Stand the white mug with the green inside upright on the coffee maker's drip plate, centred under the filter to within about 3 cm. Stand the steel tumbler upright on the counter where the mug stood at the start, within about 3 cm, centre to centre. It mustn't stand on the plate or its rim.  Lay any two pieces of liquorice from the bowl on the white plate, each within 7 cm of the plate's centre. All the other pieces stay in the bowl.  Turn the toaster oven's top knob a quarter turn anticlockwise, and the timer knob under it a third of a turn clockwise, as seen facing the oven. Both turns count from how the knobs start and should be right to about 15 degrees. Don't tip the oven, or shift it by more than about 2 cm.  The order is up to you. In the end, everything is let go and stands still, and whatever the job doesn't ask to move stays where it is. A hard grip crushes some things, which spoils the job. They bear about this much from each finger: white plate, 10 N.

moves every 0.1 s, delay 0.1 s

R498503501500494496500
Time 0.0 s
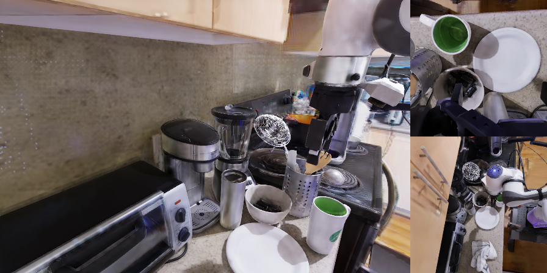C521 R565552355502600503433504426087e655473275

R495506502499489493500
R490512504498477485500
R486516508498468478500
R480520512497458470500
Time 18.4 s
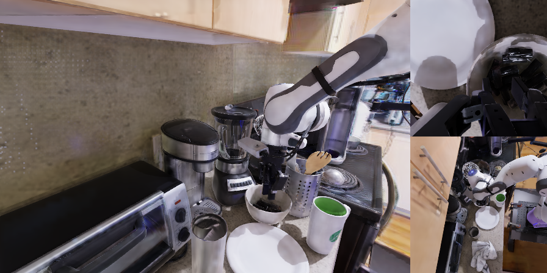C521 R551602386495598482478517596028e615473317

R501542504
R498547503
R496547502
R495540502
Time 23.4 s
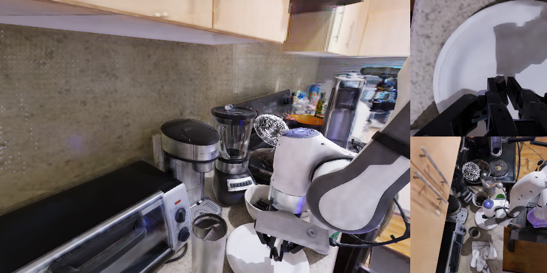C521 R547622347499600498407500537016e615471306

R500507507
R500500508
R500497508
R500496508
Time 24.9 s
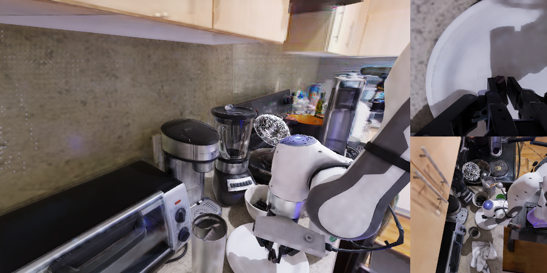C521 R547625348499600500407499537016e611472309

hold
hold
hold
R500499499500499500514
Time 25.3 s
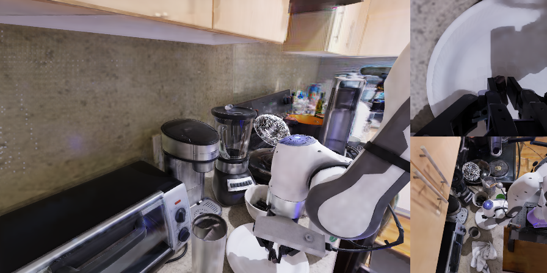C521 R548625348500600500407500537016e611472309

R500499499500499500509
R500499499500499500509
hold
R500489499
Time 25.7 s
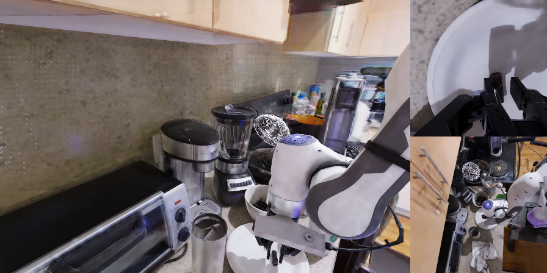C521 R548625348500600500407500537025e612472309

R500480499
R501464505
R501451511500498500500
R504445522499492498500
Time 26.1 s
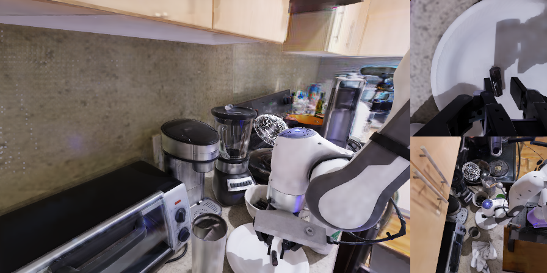C521 R548619349501600500407501537025e616470306

R506444532499486496500
R509460544498476492500
R510477553498468488500
R511496565498456482500
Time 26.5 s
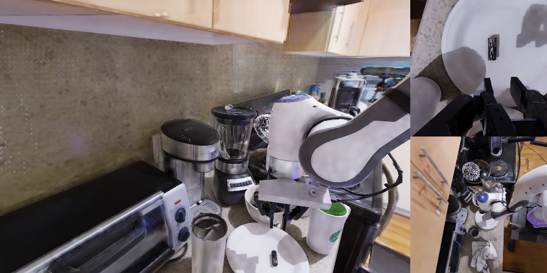C521 R550603358507600501403506522025e623469301

R510510575497448478500
R506518576496447477500
R503523574496449477500
R499523560496459482500
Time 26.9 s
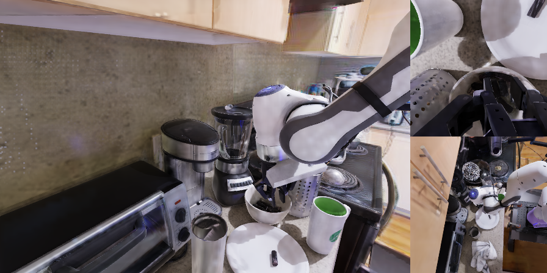C521 R556600378525596510407527474025e618470308

R497520547496467485500
R495516529496479491500
R494512516497487495500
R494510508498493498500
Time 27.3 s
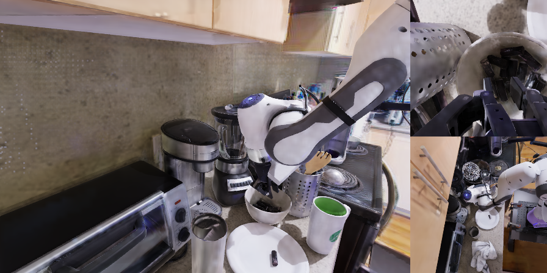C521 R557603391534592517424538448025e610474316

R495508504498496499500
R495509502498497499500
R495509502498497499500
R496509502
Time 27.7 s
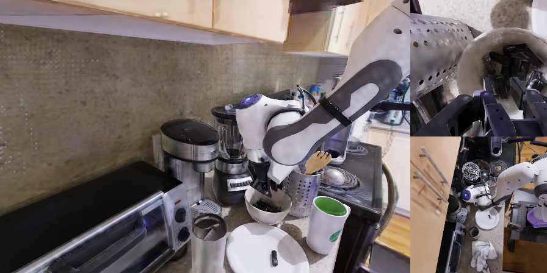C521 R557603392535592518426539445025e609475317

R496507501
R497505501
R497502500
R498500499
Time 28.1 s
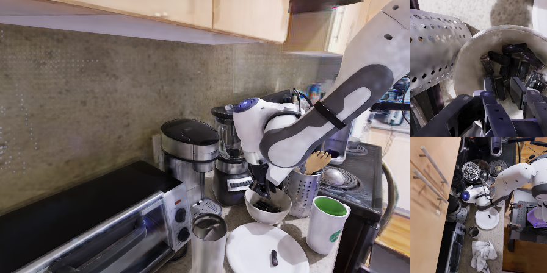C521 R556605393536592517427539443025e607476318

R498499499
R499499498
R499499498
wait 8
R501499499
R502499499
R502500498
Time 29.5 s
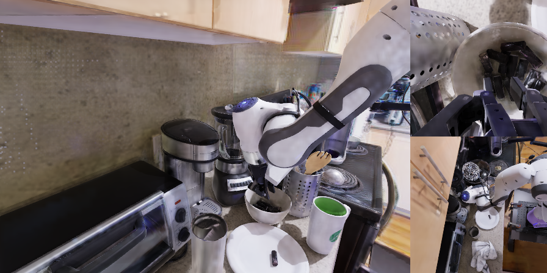C521 R555605393535592517427539443025e607476318

R502500498
R501501498
hold
hold
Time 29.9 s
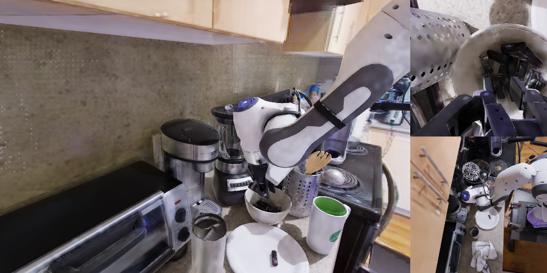C521 R556605393535592517427538443025e607476318

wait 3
R503508505499500498500
R506516510498500497500
R511529514498500496500
R514540517498499495500
R514545518498499496500
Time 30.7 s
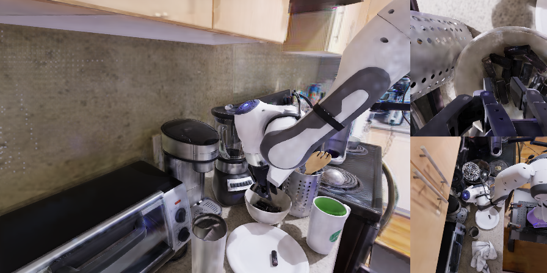C521 R558608393537592515427539444025e606477319

R514544518499498496500
R511536517500497497500
R508529515501497497500
R506523514501497498500
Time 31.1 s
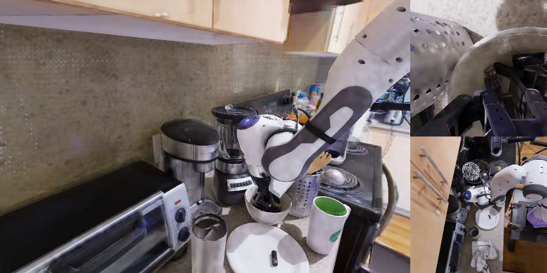C521 R562619396538592513427538444025e602480324

R508524511501498497500
R508524510500498497500
R508523508500498497500
R506518507500498497500
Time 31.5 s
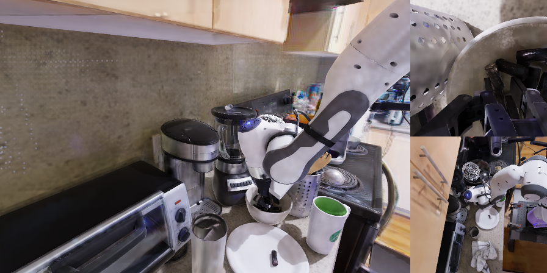C521 R563621397538592514427538443025e602481326

R503513507501498498500
R501511506501498498476
R500511506501498498476
R500510505501499498478
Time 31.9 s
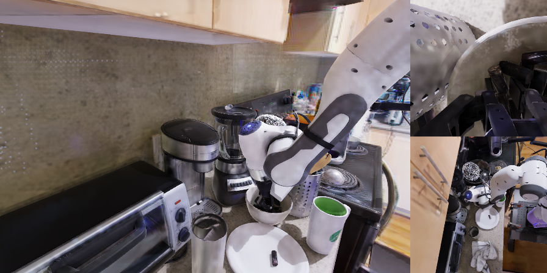C521 R564623398538591514428539443018e601482327

R499508504501500499487
R500508504500500499493
R500508504500500499494
R500508503500500499494
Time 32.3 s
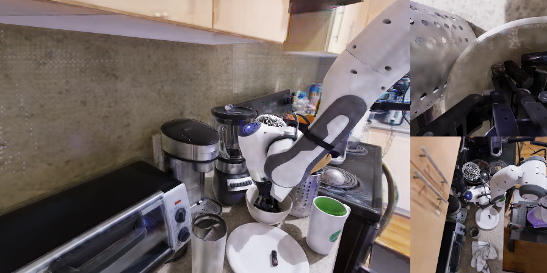C521 R564623398539591515429540442007e601482327

R500508503
R500508504
R500508504
R500508503
R500508503
R500508504
R500508503
R500508503
R500508503
R500508503
R500508504
R500508503
R500508503500500499516
R500508503500500499516
R500508503500500499516
R500507504500500499507
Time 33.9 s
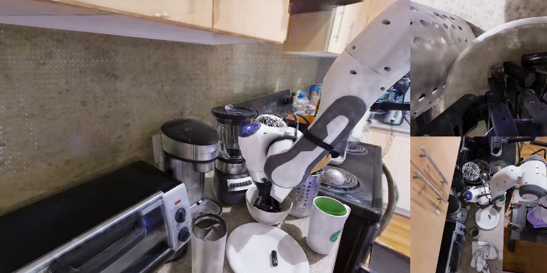C521 R564624398539591515429540442019e601482327

R498506502
R498506501
R498506501
R498506501
R498506501
R498506501
R498506501
R499507501
R499508502
R499509502
R499509501
R499508502
R499508501
R499508501
R499508501
R499508501
R499508501
R499508501
R499508501
R499504501
R499500501
R499498501
R498496500499498499500
R497497499498496498500
R496498498497493498500
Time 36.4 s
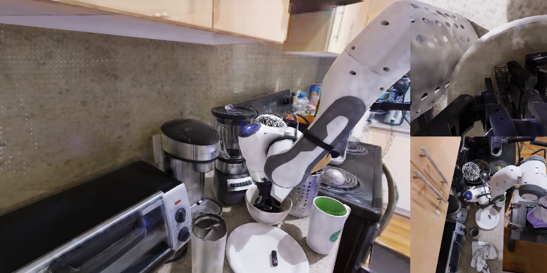C521 R565624399539591515429540442023e601482327

R496498498497494498500
R496498498498496498500
R498500499498497499500
R499502499498498499500
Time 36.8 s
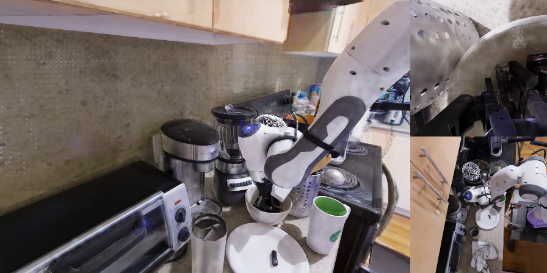C521 R564624399539591516431540439023e601482327

R500504500498498499500
R501505500
R502507500
R502509500
R503509501
R503509501
R503509500
R503509500
R503509500
R503509500
R503509500
R503509500
R503509500
R503509500
R501504500
R500499500
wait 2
R499499498
R497499497
R495499495
R493499494
R493499494
R494499494
R496499495
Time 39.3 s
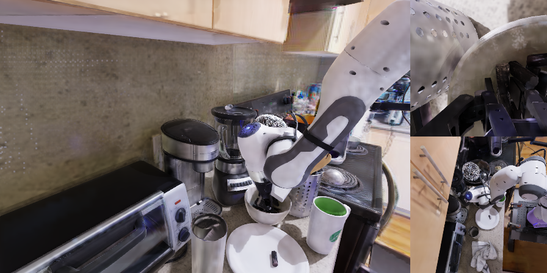C521 R564624398538591516432539438023e601482327

R497499495
R498501497
R500502498
R501504499
R502506499
R504508500
R505511500
R505511500
R504511500
R504511500
R505511500
R505511500
R505510500
R504510500
R505511500
R505510500
R505510500
R505508500
R505505500
R505505500499499499514
R505505500499499499514
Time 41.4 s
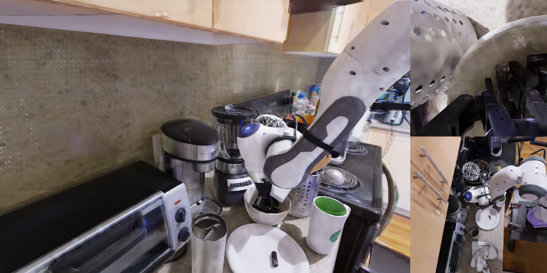C521 R563624398538591516432539438023e600482327

R505505500499499498512
R506506499
R507507499
R507507499
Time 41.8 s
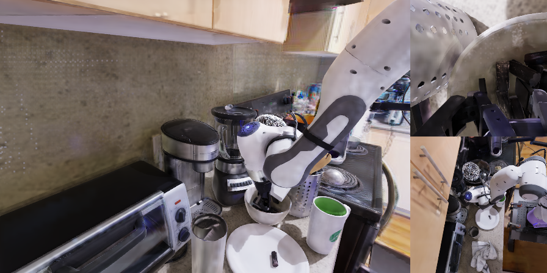C521 R563623398538591516432539438036e601482327

R506508499498500498494
R506509499498500498494
R505509499498500498490
R503507499499500499495
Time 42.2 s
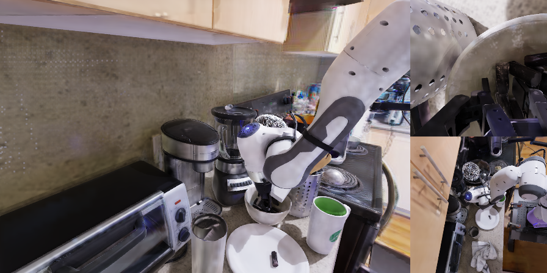C521 R563624398538591516432539438029e600483328

R503508499499500499495
R502507500
R502507500
R502507501
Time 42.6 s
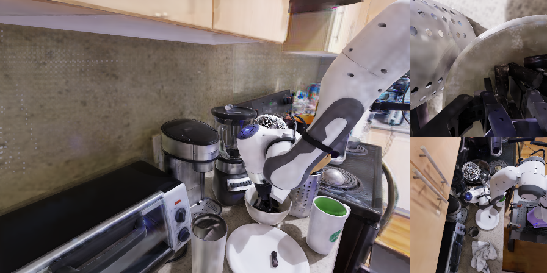C521 R563625398539591515433539438024e600483328

R502507501
R502507501
R502506501
R502506501
R502506501
R502506501
R502506501
R502506501
R502506501
R502506501
R503507501
R503508501
R503508501499500499476
R503508501499500499476
R503508501499500499479
R502505502500500500488
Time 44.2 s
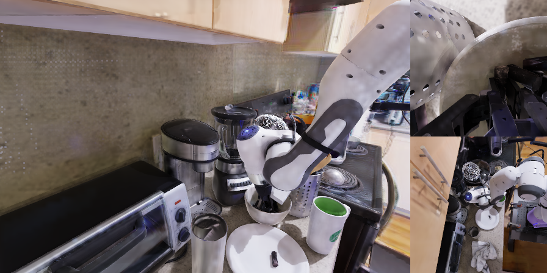C521 R564626398539591515433539437013e600483328

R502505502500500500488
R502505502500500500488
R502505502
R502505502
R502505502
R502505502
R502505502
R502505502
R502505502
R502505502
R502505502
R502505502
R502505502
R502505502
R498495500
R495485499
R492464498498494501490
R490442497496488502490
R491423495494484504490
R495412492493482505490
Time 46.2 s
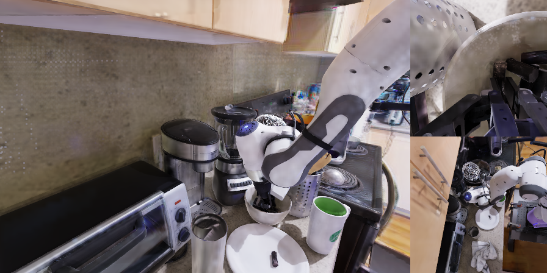C521 R561620398537591517437538432007e602481326

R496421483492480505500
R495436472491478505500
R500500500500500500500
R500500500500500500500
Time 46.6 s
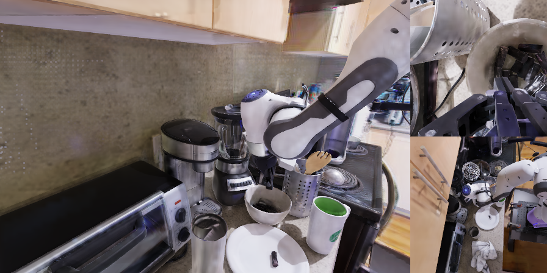C521 R557601398529594518449531420000e610475318

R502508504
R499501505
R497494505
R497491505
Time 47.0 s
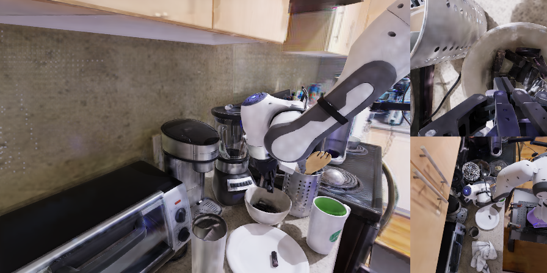C521 R557604397530594517448531420000e610475318

R498492504
R501494502
R502496500
R503497498
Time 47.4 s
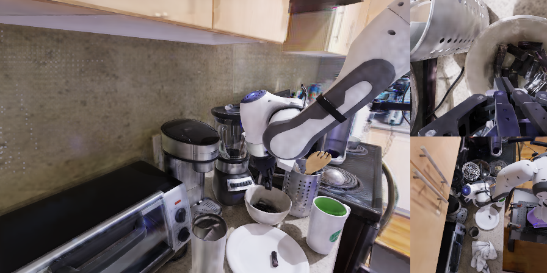C521 R556602399530594518448531420000e610475318

R503498498
R503498498
R503498497
R503499497
R503500497
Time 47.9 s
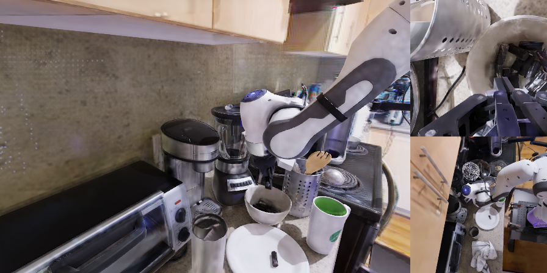C521 R556602399530594518449532420000e610475318

R502500498
R502501498
hold
hold
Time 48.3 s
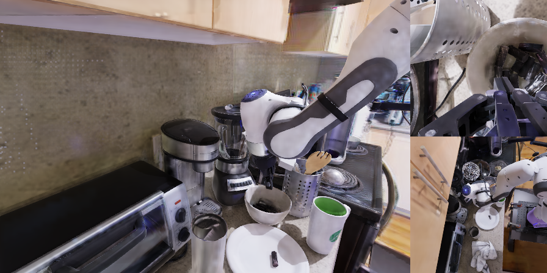C521 R557602398530594518449532420000e610475318

hold
hold
hold
hold
R501509500499506503514
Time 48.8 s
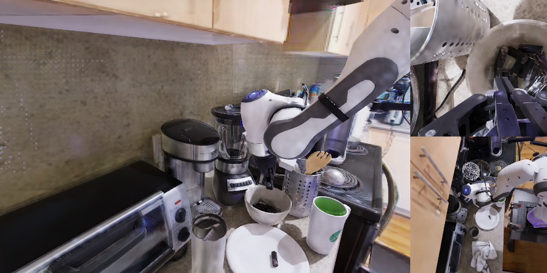C521 R557602398530594518449532420000e611475318

R503518499498511505511
R504529498497517509521
R502538498497521511512
R501542500497520511512
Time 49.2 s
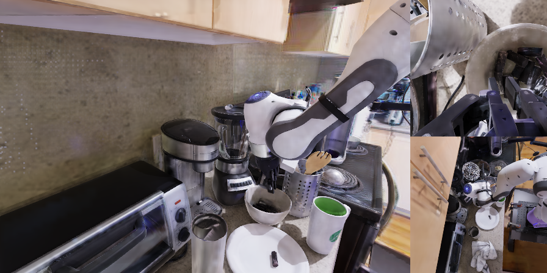C521 R559605397528595514441529424017e611475319

R501543502497518509500
R500540504498515508500
R500538505498513507500
R498528504499510505500
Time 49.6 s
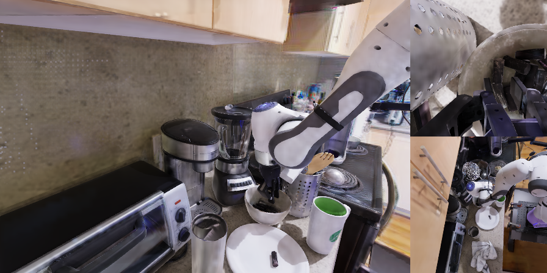C521 R562615397523597508429522433025e609477323

R496519504499508504500
R494512503500506503500
R493508503500505503500
R493507503500504503500
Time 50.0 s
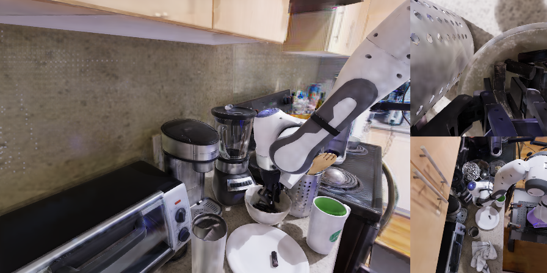C521 R563619397522597506426520436025e608478325

R493507503500504503500
R495506503500503502500
R496505503
R497503502
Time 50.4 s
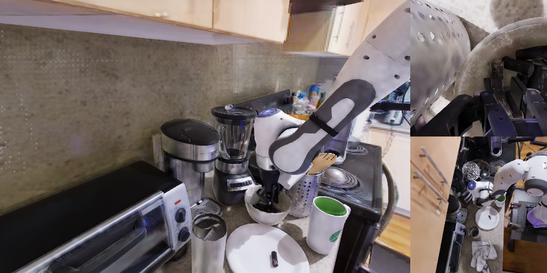C521 R562620398520598505424519438025e608479326

R497501502
R498500501
R498499501
hold
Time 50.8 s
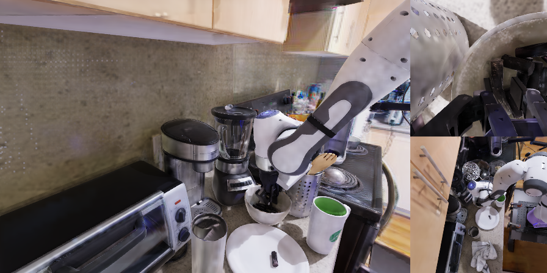C521 R561621398519598505423518439025e607479327

hold
hold
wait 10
R502504499502502499500
R504509499503503498500
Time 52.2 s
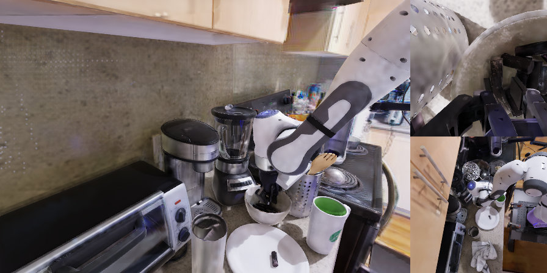C521 R561621398519598505423519439025e607479327

R504512499504503498500
R504514500504502498500
R504514502504501499500
R503513503503500500500
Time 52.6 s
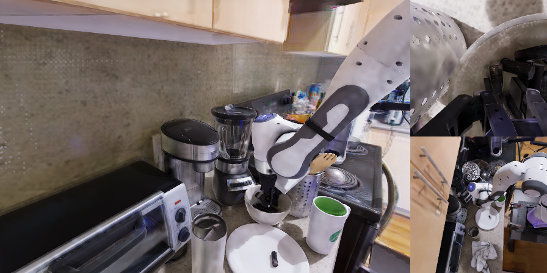C521 R562623397522597505421521442025e605480327

R502511504503500500500
R502512503
R501511503
R501511503
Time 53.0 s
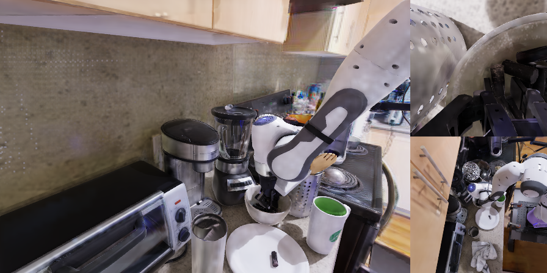C521 R562625398522597506421522443025e605481328

R501510503502498501494
R501510503502498501494
R502510503502498501495
R501507502
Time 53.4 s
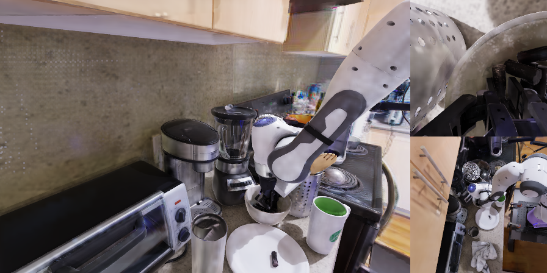C521 R562626398522597507421522443019e604481328

R501505500
R502505500
R502505499
R502505499
R502505499
R502505499
R502505499
R502505499
R502505499501500500482
